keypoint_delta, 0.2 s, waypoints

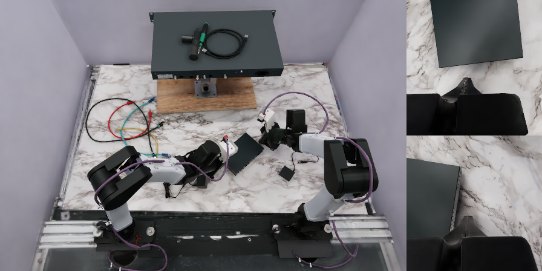R 237 938 504, -60 65 47, 62 0 79, 0. L 61 941 394, 60 66 45, 60 0 -80, 0. Camera 965, 0 87 49, 100 0 0

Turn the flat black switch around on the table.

R489500488502499505502498504 L515499515501498499501498499
